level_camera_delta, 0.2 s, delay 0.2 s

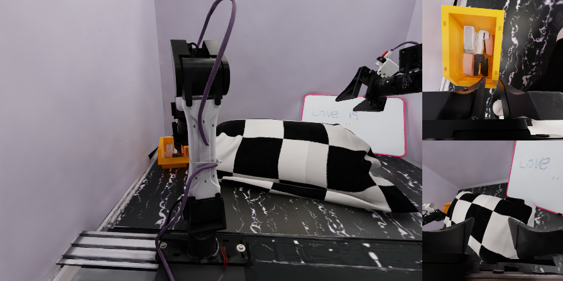R 492 133 708, -30 31 90, 90 40 17, 86. L -100 330 730, -16 73 66, 97 0 25, 32. Camera 406, 0 37 93, 100 -1 0

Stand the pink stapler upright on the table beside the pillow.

R500500500 L464459512497504511493
